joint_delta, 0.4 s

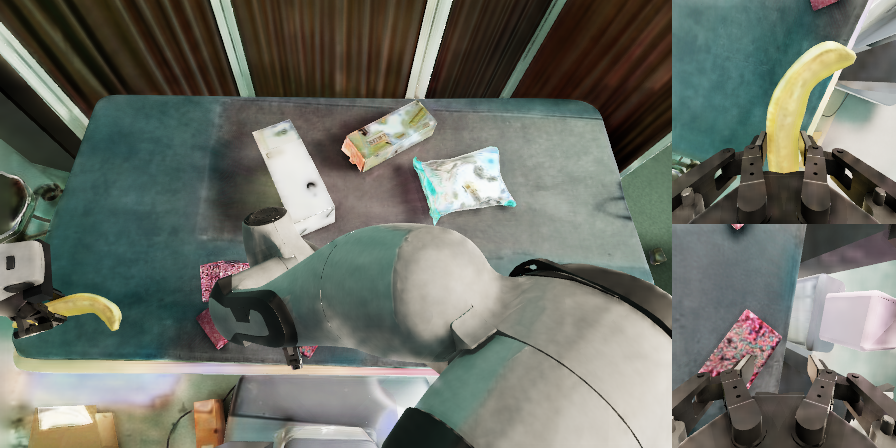R joints 21 26 19 -129 9 126 69, 285 59 32, -51 -8 -86, -85 -13 52, 60. L joints 14 -11 21 -153 7 142 54, 340 481 162, -1 0 -100, -94 -35 1, 35. Camera 190 -27 856, 41 1 -91, 0 -100 0

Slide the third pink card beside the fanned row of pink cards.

R492445508494529454508501 L500500500500500500500499
